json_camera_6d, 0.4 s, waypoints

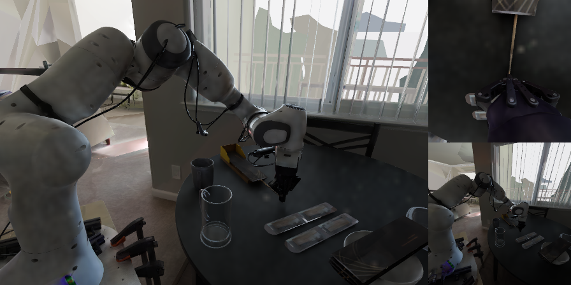R 248 203 905, -1 92 40, 90 -16 39, 0. Camera 562, 1 -92 -39
{"arm": {"position": [0.248, 0.203, 0.905], "rotation": [-0.427, -0.362, 0.829, 0.904, -0.163, 0.395], "gripper": 0.000}}

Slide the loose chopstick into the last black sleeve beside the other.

{"arm": {"position": [0.237, 0.192, 0.927], "rotation": [-0.428, -0.361, 0.829, 0.904, -0.163, 0.396], "gripper": 0.000}}
